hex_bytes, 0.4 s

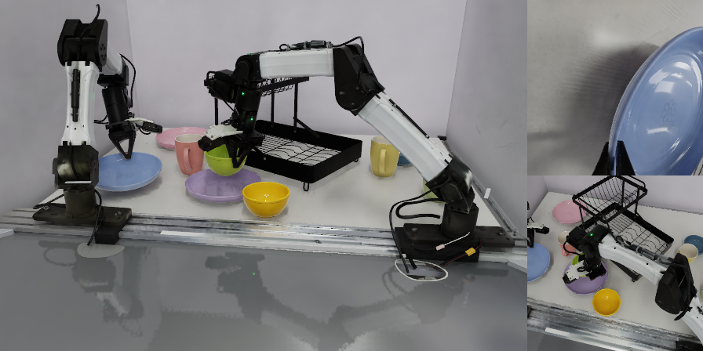R -71 404 1065, -20 98 2, 59 14 -80, 4. L -387 440 1218, 23 90 -37, 12 -41 -91, 6. Camera 498, 0 38 92, 100 0 0

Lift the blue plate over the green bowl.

81E81F8B680880A807FFF8007FD7FD800800800FFF
